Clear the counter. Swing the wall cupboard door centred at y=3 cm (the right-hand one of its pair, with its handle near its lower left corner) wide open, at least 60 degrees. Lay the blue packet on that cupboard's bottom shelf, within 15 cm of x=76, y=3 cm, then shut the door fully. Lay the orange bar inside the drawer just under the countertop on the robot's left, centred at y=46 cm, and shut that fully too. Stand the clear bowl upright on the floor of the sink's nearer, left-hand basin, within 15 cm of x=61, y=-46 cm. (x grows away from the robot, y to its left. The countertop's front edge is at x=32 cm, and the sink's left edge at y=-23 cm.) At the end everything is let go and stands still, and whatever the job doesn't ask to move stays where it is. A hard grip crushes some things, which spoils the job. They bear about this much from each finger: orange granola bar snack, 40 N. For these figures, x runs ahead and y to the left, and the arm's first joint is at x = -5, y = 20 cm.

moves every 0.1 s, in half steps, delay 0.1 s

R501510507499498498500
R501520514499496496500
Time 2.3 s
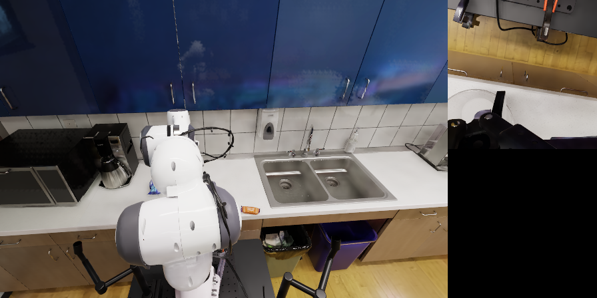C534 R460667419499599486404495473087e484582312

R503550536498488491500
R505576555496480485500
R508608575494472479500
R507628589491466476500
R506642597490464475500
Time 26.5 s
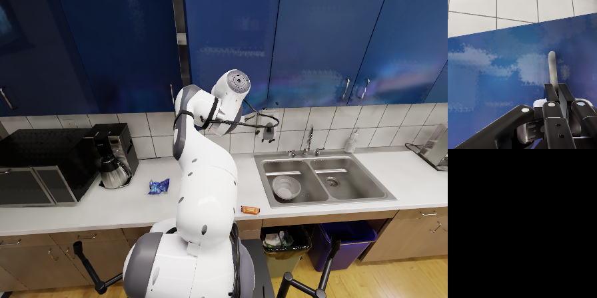C534 R488593456470559575407499464007e490595296

R590498433504492499493
R588498438503494498493
R594498441503494498493
R598498443502494496493
R594500451502494496493
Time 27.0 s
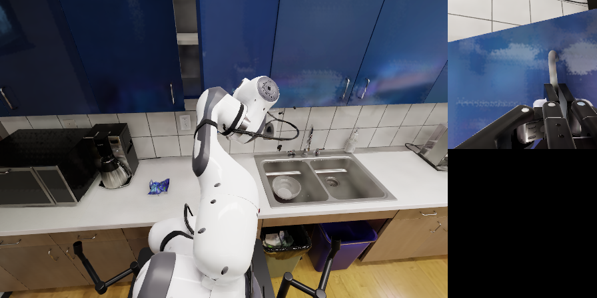C534 R500593444464557574410498457008e493603290

R598500453502492496493
R602500458500492497493
R595500463500492497493
R599500467500492497493
R597500471499490496493
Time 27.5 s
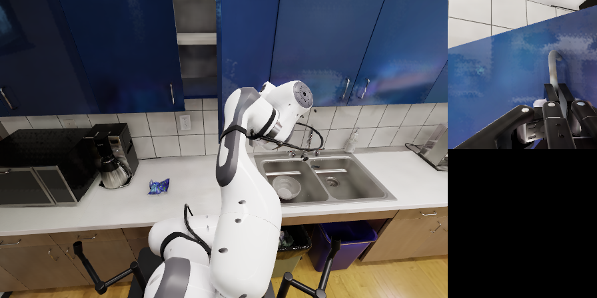C534 R515593435459557571413498451007e497606288

R592500478499490496493
R570500488499494496493
R560500496499494496493
R551500500498496497493
R550500501498496497493
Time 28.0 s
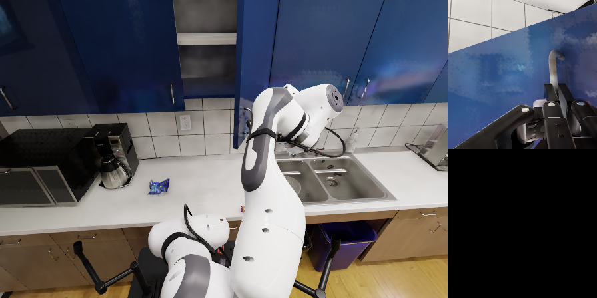C534 R528593429455556570416499446007e502608289

R548500503498496497493
R544500504
R541500506
R536500507498498497493
R535500508
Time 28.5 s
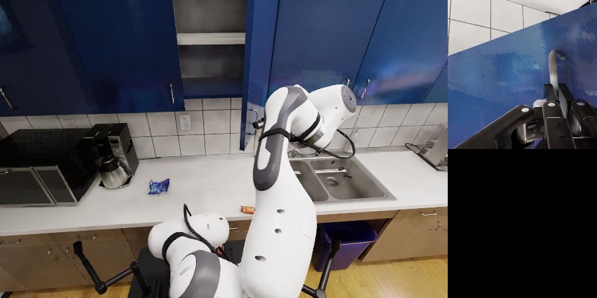C534 R533593427453556568417499444007e505608291

R535500508499498496493
R530500509
R526500510
R520500512
R517500512
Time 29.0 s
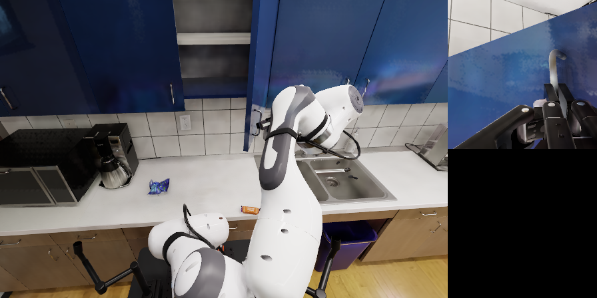C534 R536593426452556568418499443007e507607292

R516500513
R516500513
R516500513
R516500513
R516500513
R516500513498500497519
R516500513498500497519
R514500512498500497518
R507504509498500497509
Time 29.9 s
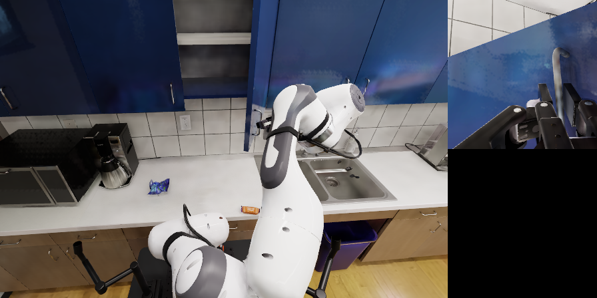C534 R537593427453556568418499443022e507607292

R502508503
R502508499
R500506497
R500504497
R498504497
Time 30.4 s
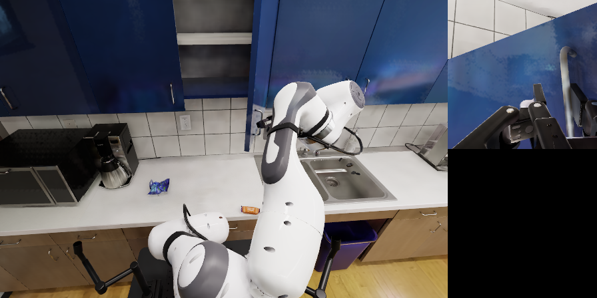C534 R538593428453557567418500443027e508606294

R498504497
R498502497
R506502485
R514502473
R536502443
R553502412
R527502386498498501500
R493502373497498500500
R430506374495498497500
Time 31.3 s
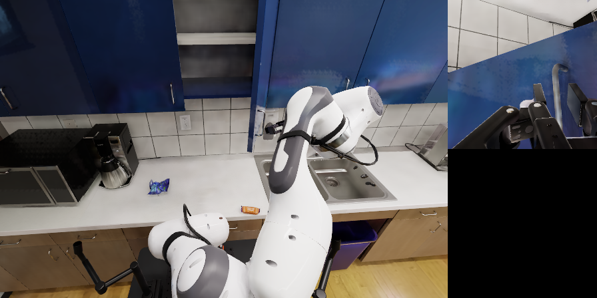C534 R545594418454558567417500444027e506608291

R381512380495498494500
R341520396494498492500
R320528408492500493500
R307536449491500495508
R301542484489502496508
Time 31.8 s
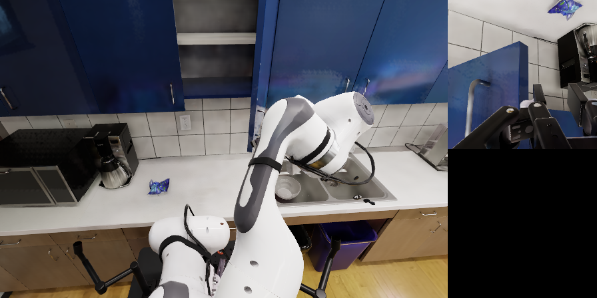C534 R530596400457563564418502442027e493616281

R303556516485498497514
R308566535482494497508e428528483
R323584544480486498514e451510493
R337600545476482499508
R351616541472474500514
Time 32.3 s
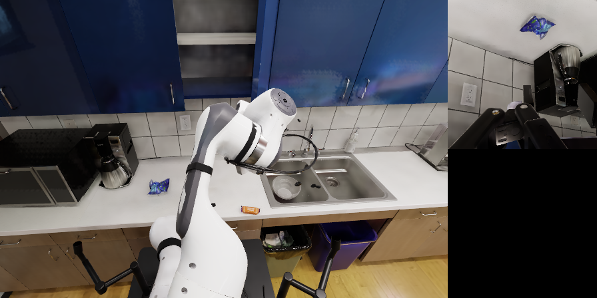C534 R493607402457574552424501436048e480621277

R359626538467468501507
R363630537464462500513
R366632537463456501507
R369632540463454501529
R371632546463454501524
